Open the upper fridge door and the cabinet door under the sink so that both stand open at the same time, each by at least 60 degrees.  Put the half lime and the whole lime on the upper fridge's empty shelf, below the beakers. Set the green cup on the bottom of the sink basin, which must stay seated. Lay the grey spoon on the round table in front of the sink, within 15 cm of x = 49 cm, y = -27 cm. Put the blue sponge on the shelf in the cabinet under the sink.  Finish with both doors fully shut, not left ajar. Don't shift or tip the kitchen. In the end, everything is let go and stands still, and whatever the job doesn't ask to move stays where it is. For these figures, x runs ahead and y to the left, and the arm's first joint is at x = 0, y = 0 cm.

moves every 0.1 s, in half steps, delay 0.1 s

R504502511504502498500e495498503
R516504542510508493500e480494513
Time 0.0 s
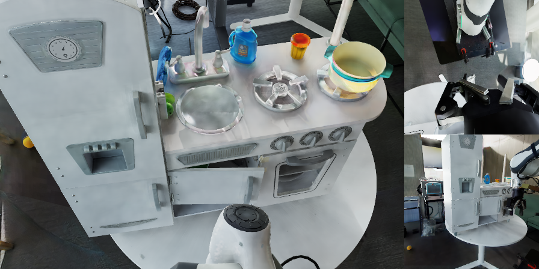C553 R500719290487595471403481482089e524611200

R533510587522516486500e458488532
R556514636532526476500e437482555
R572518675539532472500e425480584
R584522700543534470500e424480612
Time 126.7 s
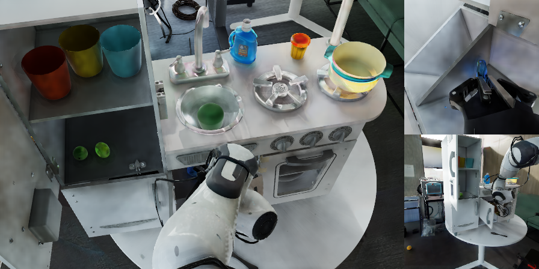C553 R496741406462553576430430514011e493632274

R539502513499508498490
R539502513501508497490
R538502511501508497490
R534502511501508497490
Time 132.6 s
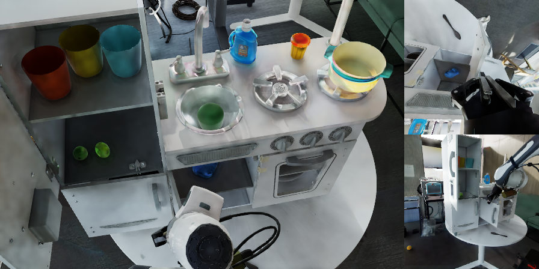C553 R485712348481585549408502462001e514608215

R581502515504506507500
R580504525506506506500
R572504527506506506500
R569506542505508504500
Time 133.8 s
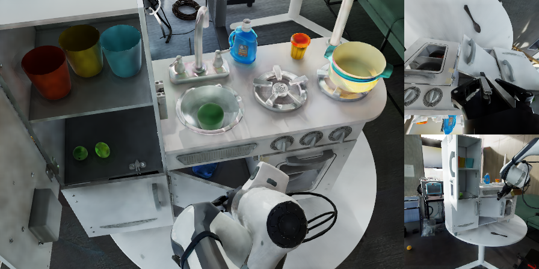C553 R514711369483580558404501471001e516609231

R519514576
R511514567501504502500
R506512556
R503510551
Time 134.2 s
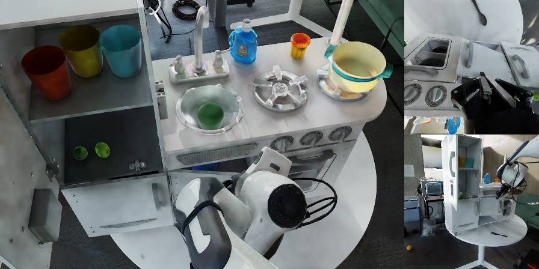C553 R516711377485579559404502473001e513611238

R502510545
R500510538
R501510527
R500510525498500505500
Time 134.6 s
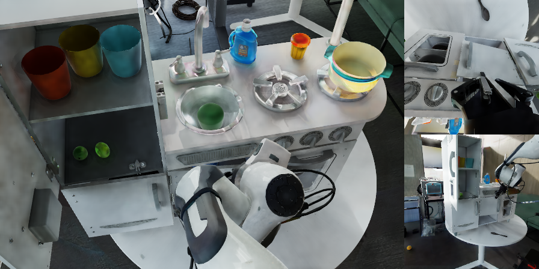C553 R517711382486579560404502474001e512612243

R499510523
R498512526
R498512526497500504500
R498512522
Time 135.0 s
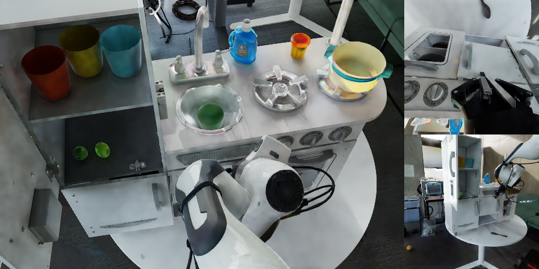C553 R517711384486578560403502474001e511612244

R497512515
R497512511
R498510508497500506500
R497510506497500506500
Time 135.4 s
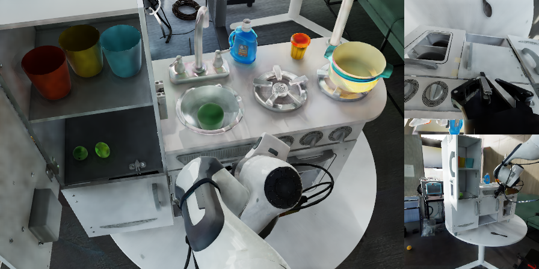C553 R517711385486579560403502474001e510613246

R497510506497500506500
R499510507
R498508505
R497504504
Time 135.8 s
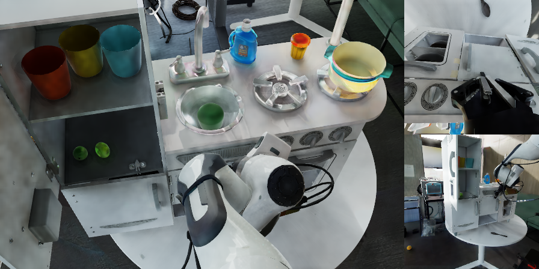C553 R517712386484579559403500474001e510613247

hold
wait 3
R490486473
R481474449
R479472445
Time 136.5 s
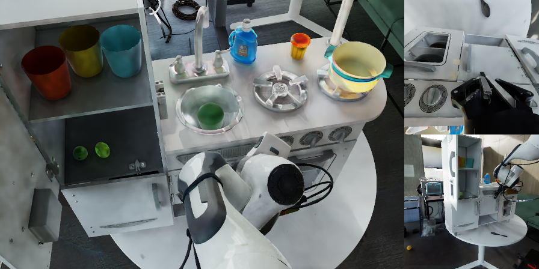C553 R516712386484579559404500473001e510613246

R468466424500504500500
R463466411502506499500
R455464397503508501500
R458472411503506501500
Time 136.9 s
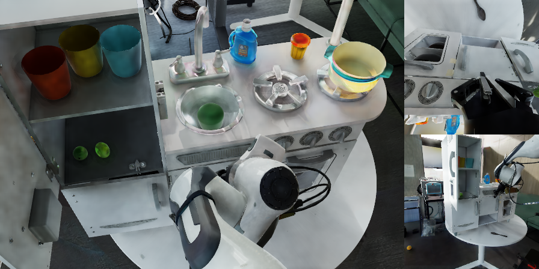C553 R510708377485580558403500474001e513610237

R452472412504508503500
R450472413504510500500
R444470410504510500500
R456476424504508500500
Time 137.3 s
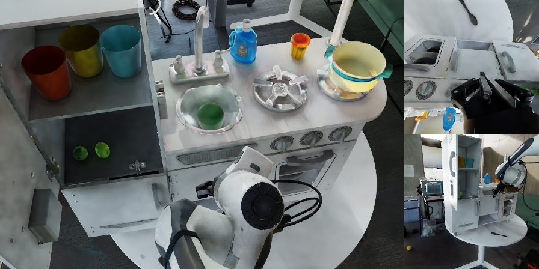C553 R501705368485580558403499476001e515609227

R455474422504508500500
R455474422504510500500
R449474414504510498500
R460480426504508498500
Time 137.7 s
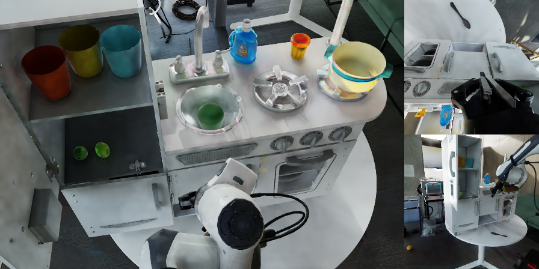C553 R494702361486580558402498478001e515608219

R460480422504510498500
R460480419503510496500
R452480412502510495500
R465484423502510495500
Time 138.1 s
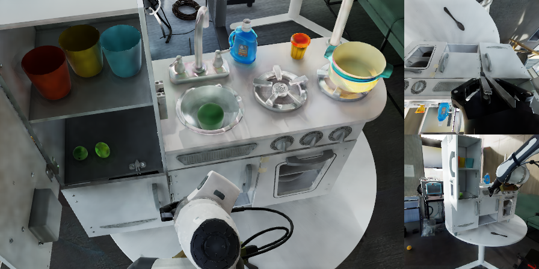C553 R485699353486579559402498480001e512609210

R466484421500510496500
R468484420500512496500
R462482414502512495500
R474486428502510495500
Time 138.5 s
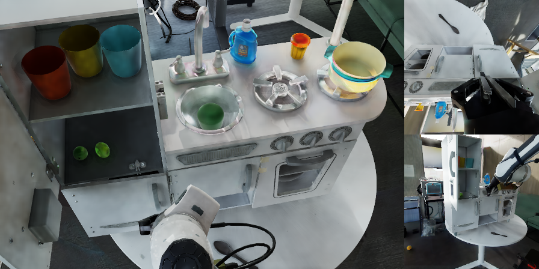C553 R476696345487580559402497482001e509611200

R473486426501512493500
R472486424501514493500
R465484419501514493500
R478490435503512494500
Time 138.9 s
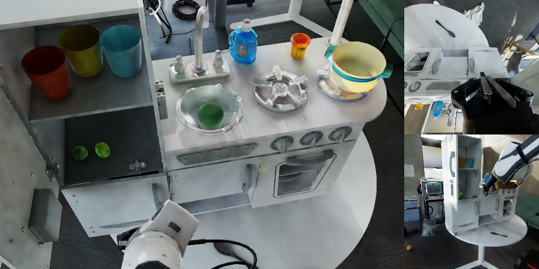C553 R467693336488580559401497484001e508614191

R479488432503514494500
R476490431503514494500
R465488423503516496500e494544417
R475492436503514496500e496540429
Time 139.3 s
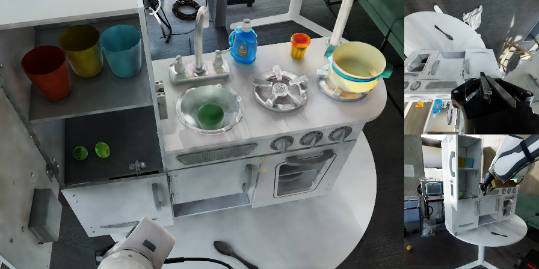C553 R459690326491580559401498487001e507618181

R472490436503514496500
R471488434504514495500
R461486428504514495500
R471488443504514495500
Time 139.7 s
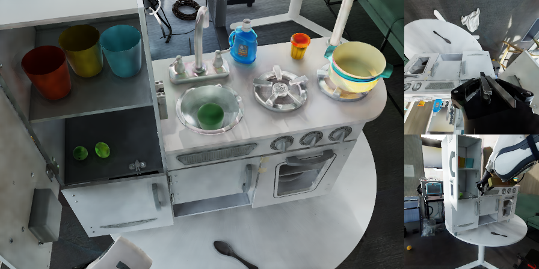C553 R451687317492580559401498489001e507622174

R465486444504516495500
R460486447504518495500
R449486444504518498500
R461488458504516498500
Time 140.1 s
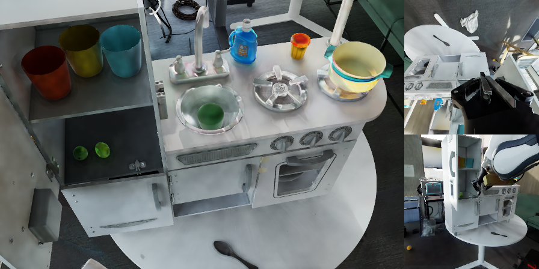C553 R443685310495580559400499493001e507625170

R458490464505520497500
R450492470507522496500
R436492471509526495500
R455496484509524495500
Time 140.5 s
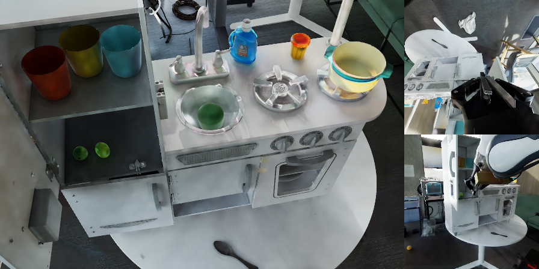C553 R433683303497580560400498497001e504627168

R453496494509528495500
R448496501511530494500
R434496504511534494500
R447500508511528494500
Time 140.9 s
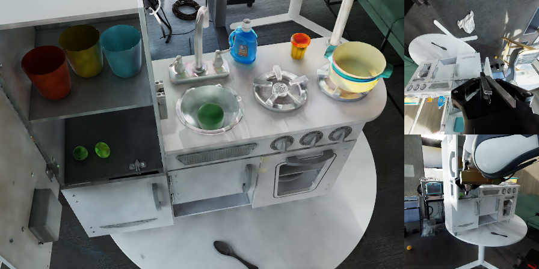C553 R421681300504578563400498508001e496629167

R442502515511528494500
R439502522511530494500
R428502526511534494500
R445502525511528494500
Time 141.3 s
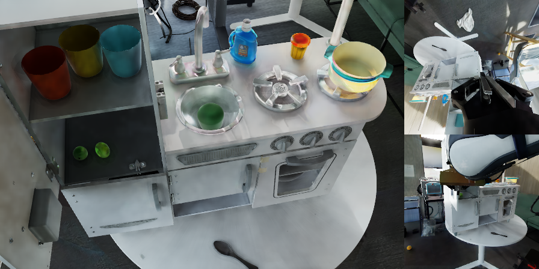C553 R410681299510576564402498518001e486631169

R478502555510522493500
R508502582508516493500
R525504596506512494500
R551508581504506495500
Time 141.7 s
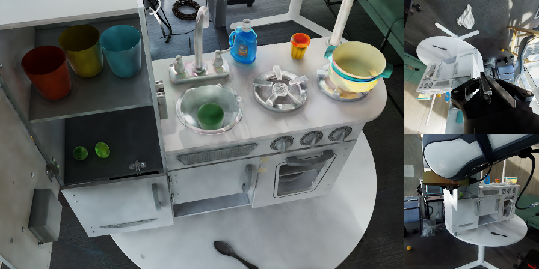C553 R409680307515575565403499524001e479631173

R570510562504498495500
R589512543504492495500
R579512528506492494500
R586516524506490494500
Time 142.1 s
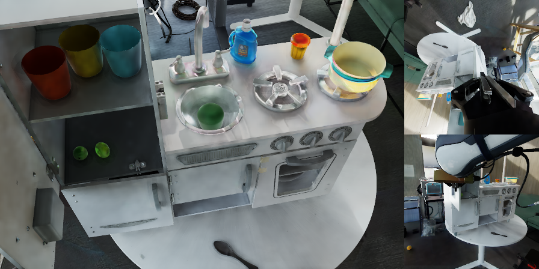C553 R417679313513575564402499522001e480629175

R590516528507490496500
R603514535507488496500
R588514532508492493500
R588514536508490493500
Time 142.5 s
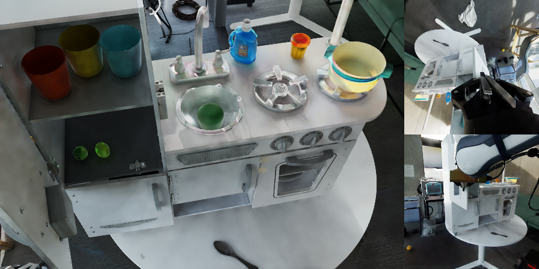C553 R429680316509576565401498516001e487627174

R586514542508490493500
R595512549508488493500
R579512541508492493500
R577514545506490494500
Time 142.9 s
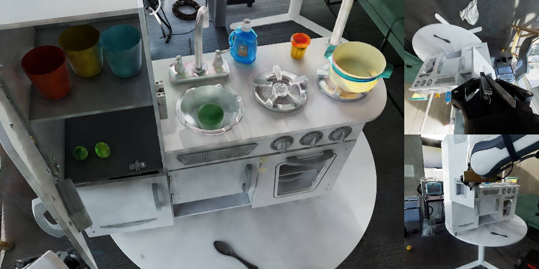C553 R440679322506575566401498511001e490625174

R573514551506490494500
R581514561506488494500
R566516550506490494500
R562518555504490495500
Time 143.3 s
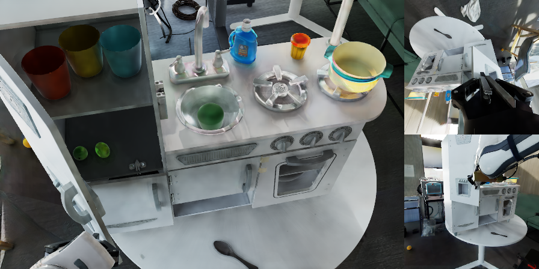C553 R449679329503574567400498507001e493622178

R559516561504488495500
R563514573504486495500
R553514560504490495500
R548516567503490494500
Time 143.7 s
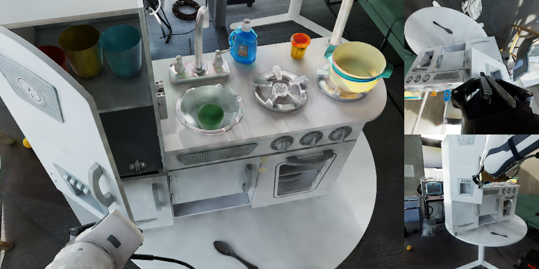C553 R457679337499574567400497502001e495618184

R543514575503488494500
R545508587505488493500
R536506574504490495500
R532506583504490495500
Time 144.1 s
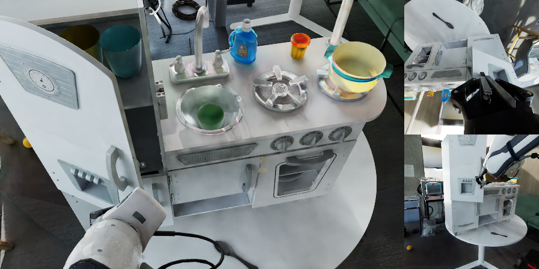C553 R463681348496574567400498496001e498613195

R525506589504488495500
R524504599504486495500
R520504583504490495500
R513504582503490496500
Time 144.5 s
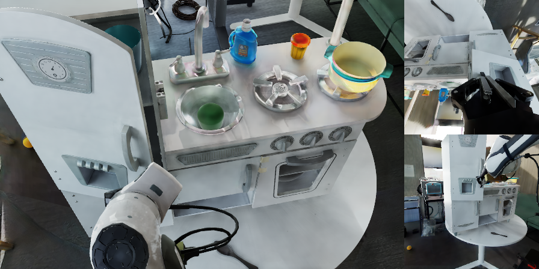C553 R467681358493574567400498492001e500611205

R508504578504490495500
R503502573505490497500
R505502563505492497500
R503502555505492497500
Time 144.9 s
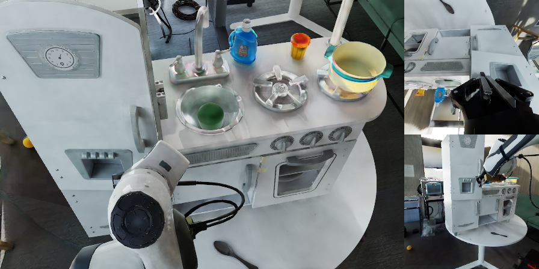C553 R468681368490574566401498487001e502609216

R503502546504494495500
R501500540504494495500
R501500536504494495500
R503500526504496495500
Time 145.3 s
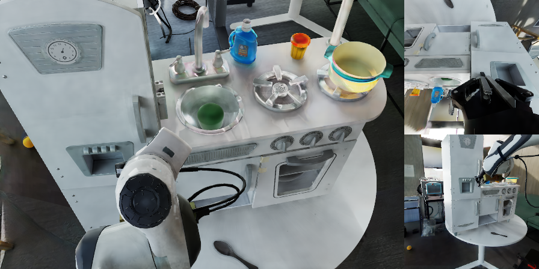C553 R467681373489574566401498485001e503609222

R503500523504496495500
R503502523504498495500
R503500523504496495500
R503502523505498497500
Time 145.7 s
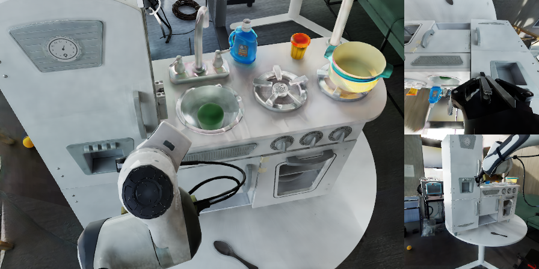C553 R467681375488574566401498484001e504609224

R503502519505498497500
R504502511504498495500
R503500510504498495500
R504500507504498495500
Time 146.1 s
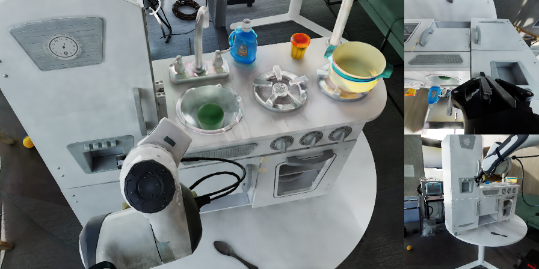C553 R467681376487574566401498484001e504609226

R505500504504498495500
R505500504
hold
hold
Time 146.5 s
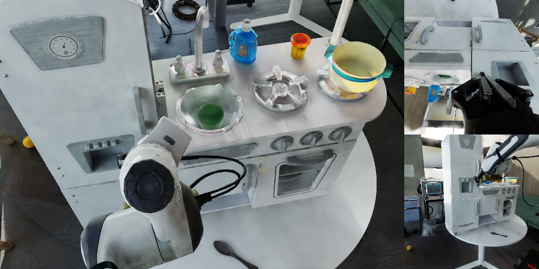C553 R468681377488574566402500482001e504609226

hold
R503488489503502501517
R505474477503502501517
R505458463503502501534
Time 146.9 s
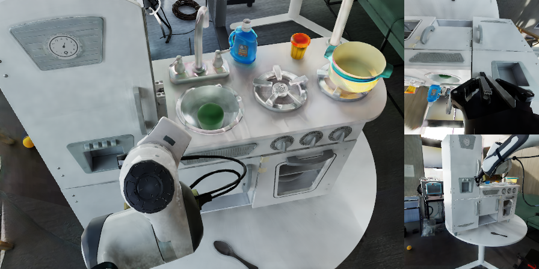C553 R468681377489574567402501482013e504609225

R506448449501502502524
R509444436498500501538
R511448424496500500532
R511450419496500500540
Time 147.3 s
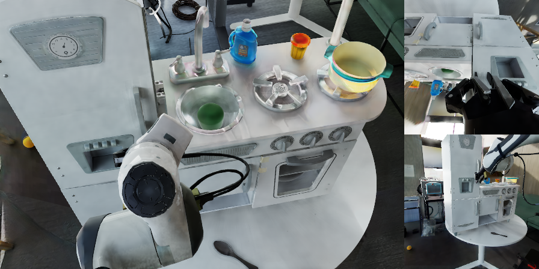C553 R469671373489571569402501483048e503609218

R510454417494500501532
R509460420494500501537
R508464423492500502527
R507480437492500502518
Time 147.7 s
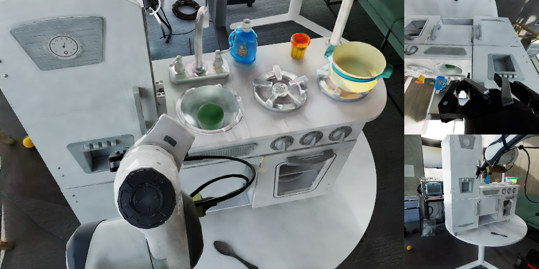C553 R470665367489571570401501483081e503609211

R505492450492500502508
R501504461492500502500
R500510466492498502500
R499510469493498504500
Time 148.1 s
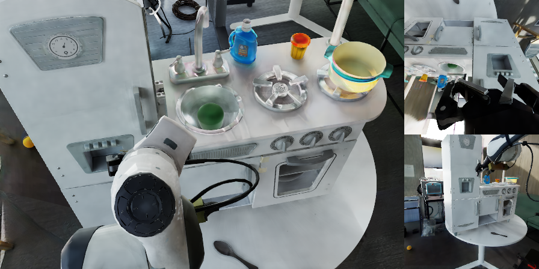C553 R471663365490571569401502484090e503610207

R497508470493498504500
R497504474
R498500480
R500500488
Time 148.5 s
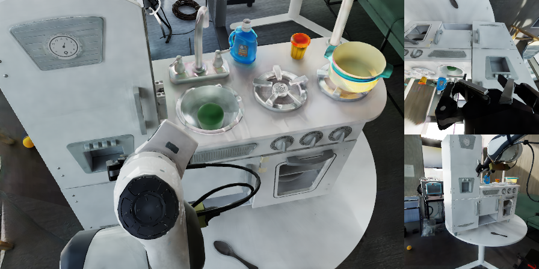C553 R470663361488573567402500483090e504610205

R500500496
hold
R500502504
R500502504
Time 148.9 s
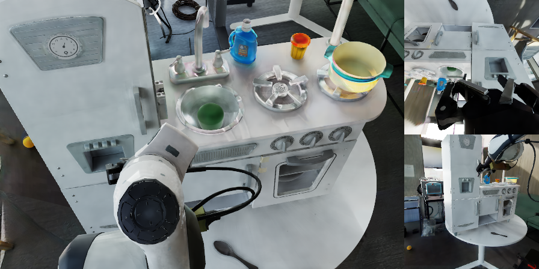C553 R471664360488573567401500483090e504610204

R500500504
R498500505
R498500505
R498500505
R498500505
R498500505
R498500505
R498500505
R498498505
R498496505
R497496504
R499496503
hold
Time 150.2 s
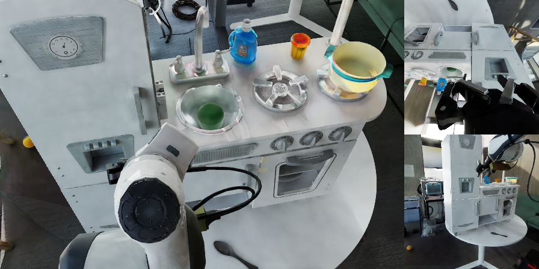C553 R471664361488573567402500483090e504610204

hold
hold
hold
hold
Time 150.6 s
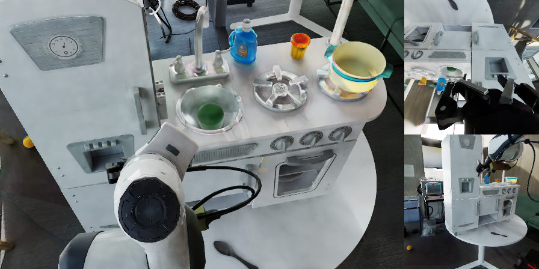C553 R471664361488573567402500483090e504610204

done
